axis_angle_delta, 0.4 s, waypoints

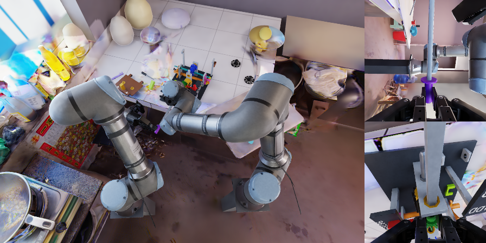R 609 9 117, 61 -18 -77, 49 85 18, 20. L 344 164 111, -50 -87 2, 1 2 100, 14. Camera -122 18 1068, 47 0 -89, -4 -100 -2

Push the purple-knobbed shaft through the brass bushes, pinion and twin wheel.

right position: 0.0 0.0 0.0; rotation: 0.88 0.48 0.03 0.5; gripper: 0.0
left position: 1.4 -0.7 -0.1; rotation: -0.43 0.83 -0.36 0.2; gripper: 0.0
